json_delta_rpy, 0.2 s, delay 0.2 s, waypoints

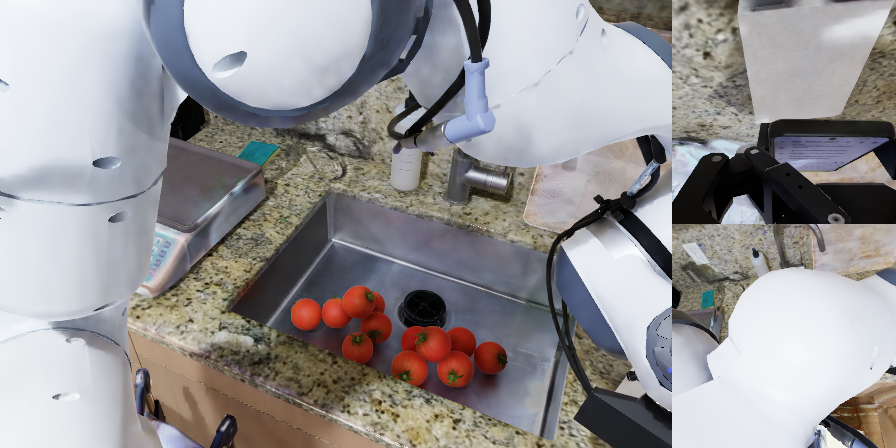R 458 -454 263, 64 -18 -75, 27 96 0, 74. Camera -92 -307 825, 66 41 -63, 53 -85 0

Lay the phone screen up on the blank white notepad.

{"arm": {"position": {"x": 12.9, "y": -13.2, "z": -73.7}, "rotation": {"roll": -0.7, "pitch": -1.6, "yaw": 1.1}, "grip": 0.38}}
